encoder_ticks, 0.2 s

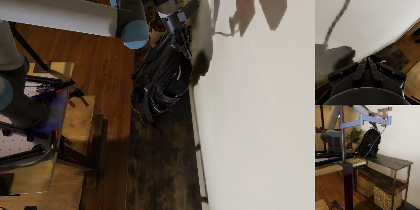R joints -175 -65 85 -136 -116 34, 729 94 411, 44 -40 -81, -59 -81 8, 5. Camera 580 -364 903, 3 44 -90, 100 -7 0
61,1304,3014,503,730,2433,5

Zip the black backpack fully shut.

39,1287,3042,450,842,2287,0
